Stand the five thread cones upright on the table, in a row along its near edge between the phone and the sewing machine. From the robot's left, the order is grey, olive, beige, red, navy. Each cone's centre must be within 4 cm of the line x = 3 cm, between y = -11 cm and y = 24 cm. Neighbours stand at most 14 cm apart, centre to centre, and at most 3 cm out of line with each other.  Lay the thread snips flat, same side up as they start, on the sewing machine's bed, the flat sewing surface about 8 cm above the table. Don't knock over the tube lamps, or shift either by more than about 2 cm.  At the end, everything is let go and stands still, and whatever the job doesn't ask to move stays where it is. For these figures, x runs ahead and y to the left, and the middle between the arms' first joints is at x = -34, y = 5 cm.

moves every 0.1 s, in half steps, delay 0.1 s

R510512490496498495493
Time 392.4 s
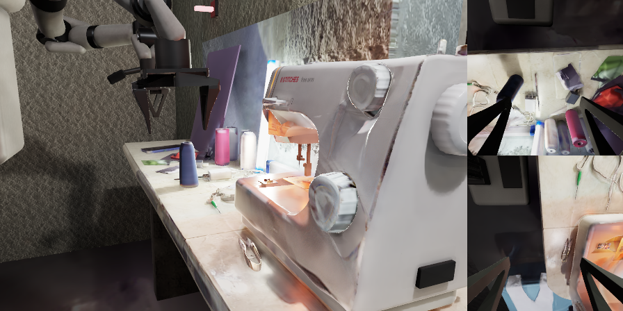C511 R478519399503600500595497530089e442433330 L448520487501600500466501594089e371463523

R516530472488500492492
R524548458485498487479
R529554454482498483484
R520540463486500488493e512504515
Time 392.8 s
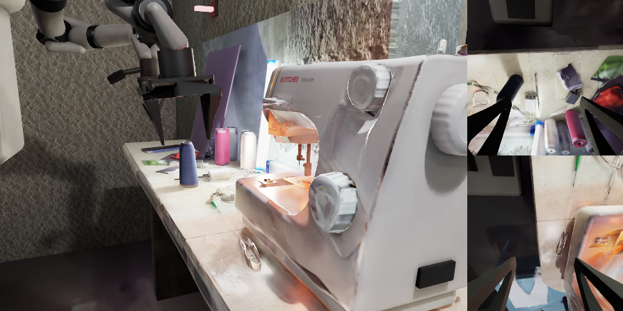C511 R483524394512599493594491533069e443434331 L448520487501600500466501594089e371463523

R518542466485498490485e515506517
R534542465482496483485
R535544463482496483492
R526552462483496489491
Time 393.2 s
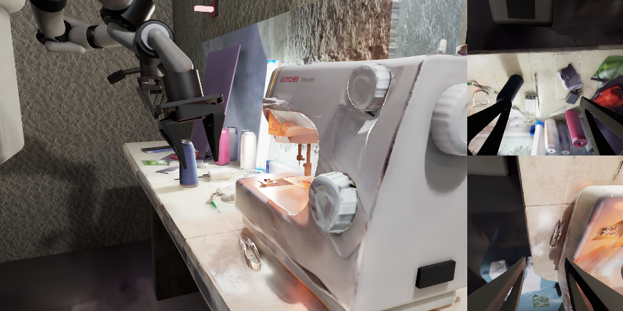C511 R489532388523596483592484537049e446437335 L448520487501600500466501594089e371463523

R530556463483496489491
R534560460483496486495
R531558465483496489500
R526552472484496492500
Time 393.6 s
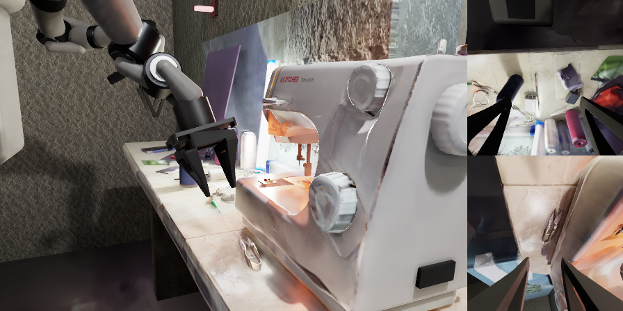C511 R497542381534590474588479542040e449443338 L448520487501600500466501594089e371463523

R522542479488498492500
R516536484492498494500
R508528484492500497500
R509522487492500497500
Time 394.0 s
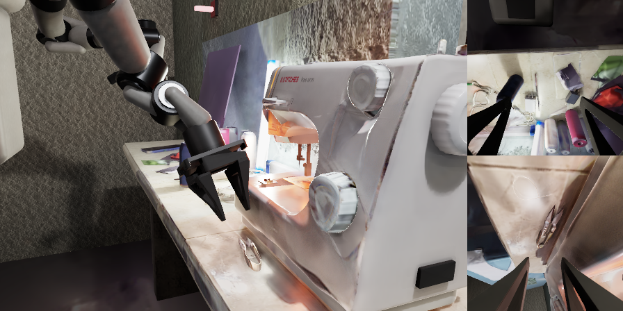C511 R502549378540586469586477546040e452448341 L448520487501600500466501594089e371463523

R506522487494500498500
R503522485494500498500
R500520486
R501516488
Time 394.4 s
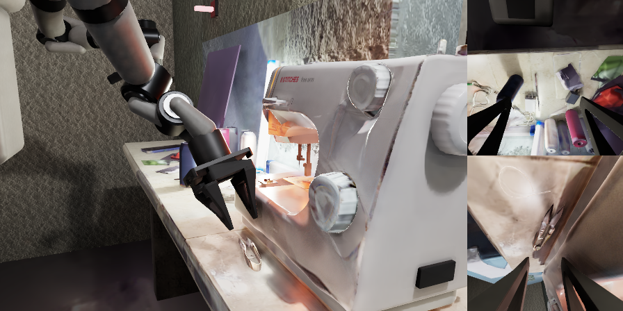C511 R505551377542584466585477547040e453451343 L448520487501600500466501594089e371463523

R501514488496500499500
R503514488
R503514492496500499500
R500514490
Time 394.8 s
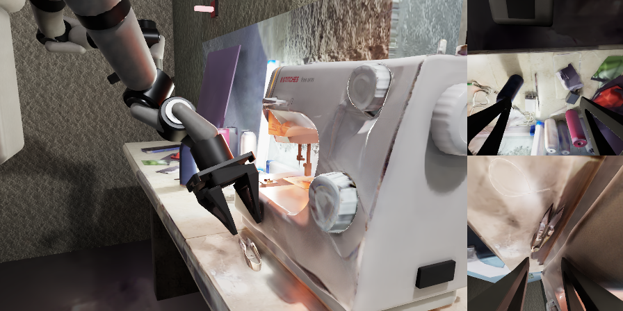C511 R506553376543583465584476548040e453452344 L448520487501600500466501594089e371463523

R497510493
R496508492
R494506491
R494506491
R496504492
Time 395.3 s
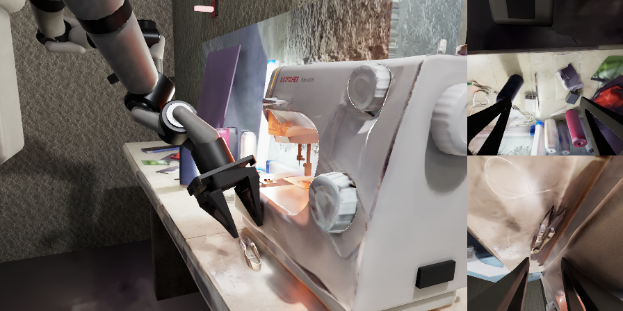C511 R507554376543583464584477548040e453453345 L448520487501600500466501594089e371463523

R497504493
R499502494
hold
hold
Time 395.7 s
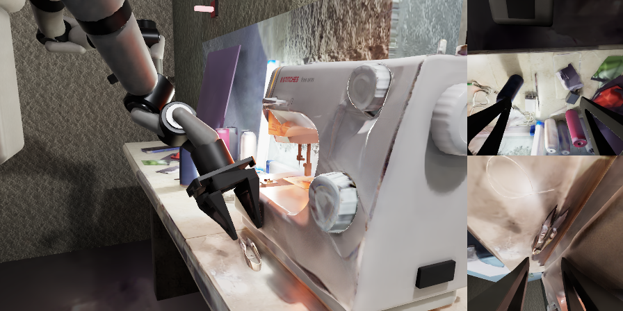C511 R506554375543583464585477548040e453454345 L448520487501600500466501594089e371463523

hold
R500504500
R502510501
R502512501
R503508507
R503506509
R506508509
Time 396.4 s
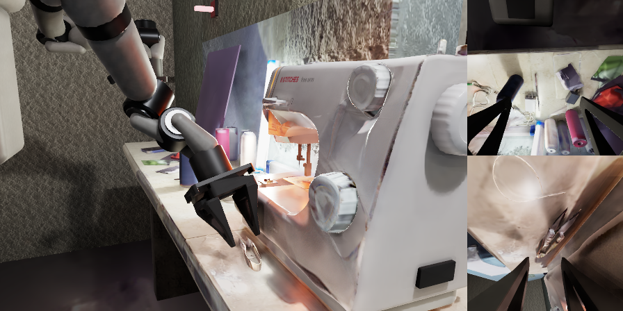C511 R506557374542583463585478548040e453455345 L448520487501600500466501594089e371463523

R508510510
R508504510
R508504510502500501500
R508506510
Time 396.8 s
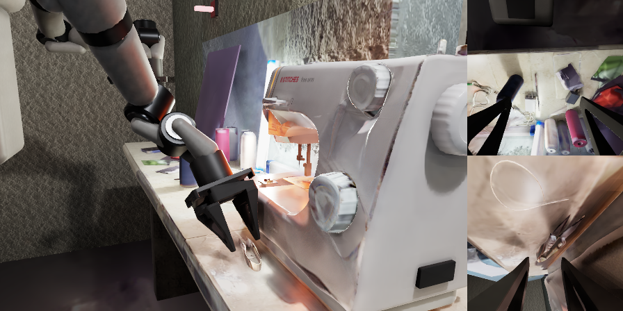C511 R506558374542583462585479548040e453456346 L448520487501600500466501594089e371463523

R508508510
R503508509
R504506508
R506504509
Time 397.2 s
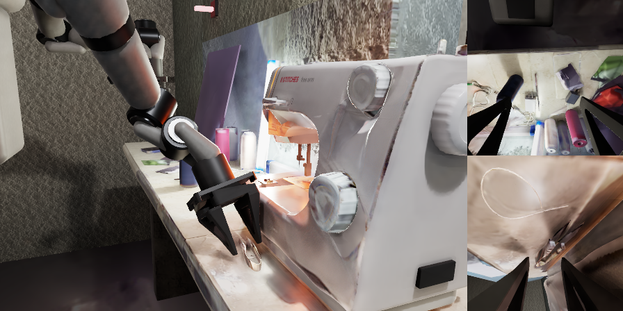C511 R506560374542583462585479548040e454458346 L448520487501600500466501594089e371463523

R506504509
R504506508
R504506508
R507506507
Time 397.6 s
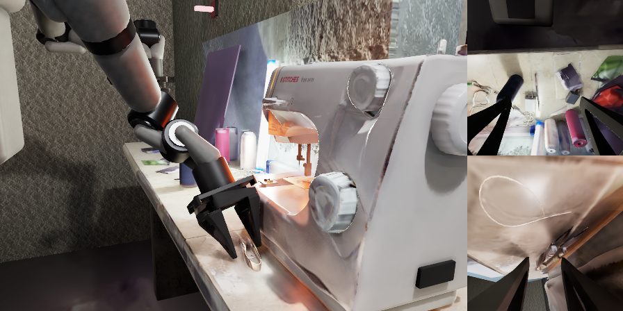C511 R506561374541583462586480548040e454458347 L448520487501600500466501594089e371463523

R506506509
R500500500500500500500
R500500500
R500498500
R501496503
R501494503
R499496502
R499500504500500500494
R499502504502500501494
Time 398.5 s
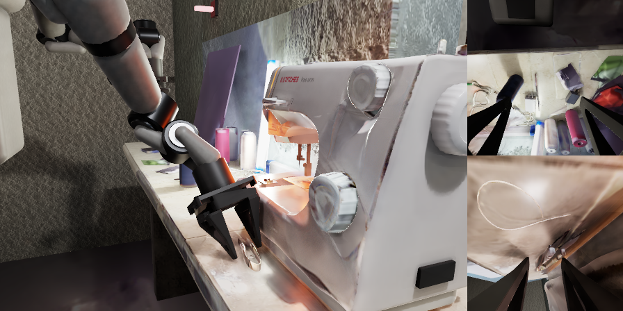C511 R506562374541583462585479548039e454459347 L448520487501600500466501594089e371463523

R501500503500500500489
R502500504501500498492
R502500504501500498470
R502498504500500500474
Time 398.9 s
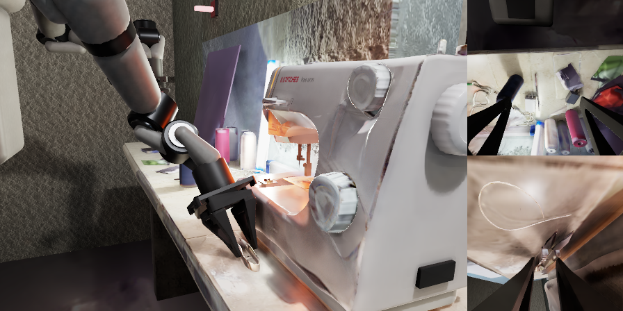C511 R506562374541583462585479548024e454459347 L448520487501600500466501594089e371463523

R502498504500500500479
R504498505501500498479
R501500503500500500479
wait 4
R494482498
R491462496
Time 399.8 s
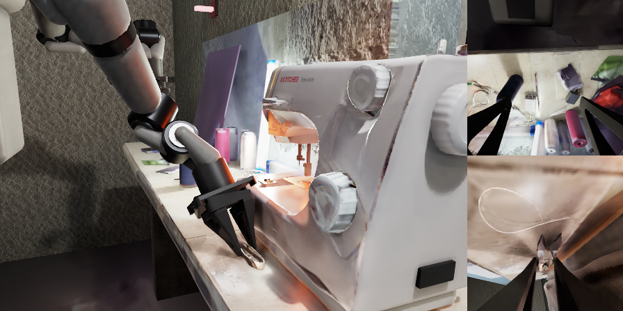C511 R506561375541583462585479548022e454458347 L448520487501600500466501594089e371463523

R482440480
R483428450
R478432429
R477436427
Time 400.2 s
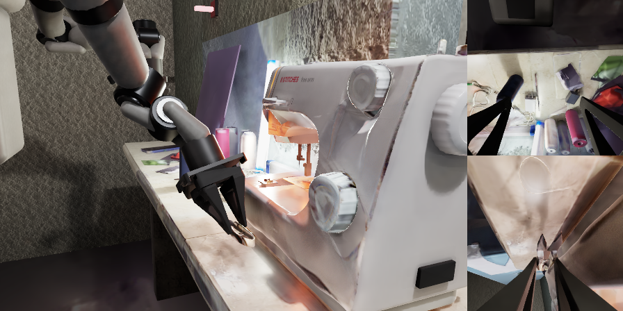C511 R502551372542583464585479549022e451449342 L448520487501600500466501594089e371463523

R480448438
R485458451
R492478476
R497492491
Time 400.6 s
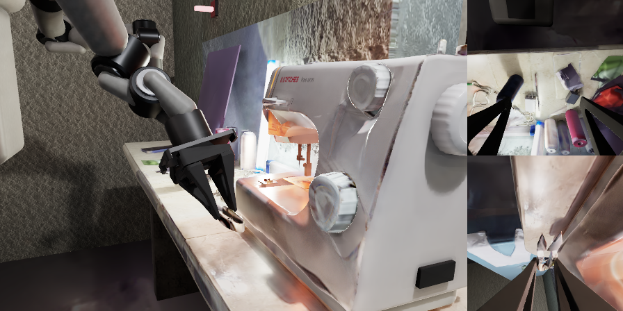C511 R499541361541583462585479548022e446439335 L448520487501600500466501594089e371463523

hold
hold
hold
hold
hold
